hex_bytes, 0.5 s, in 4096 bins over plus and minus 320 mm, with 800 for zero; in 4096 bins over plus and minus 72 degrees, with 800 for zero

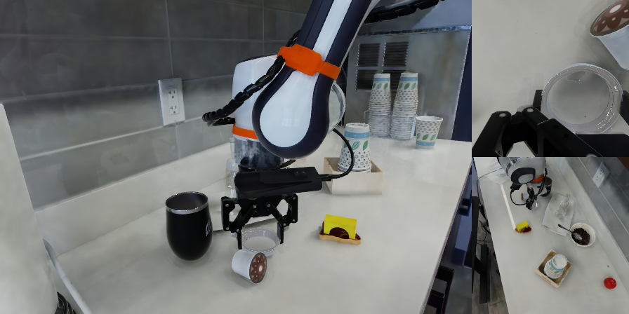R 33 347 521, 0 100 0, -99 0 -17, 78. Camera 368, -1 31 95, 100 4 0

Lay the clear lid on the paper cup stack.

63A59462E7FB7FF7D5936
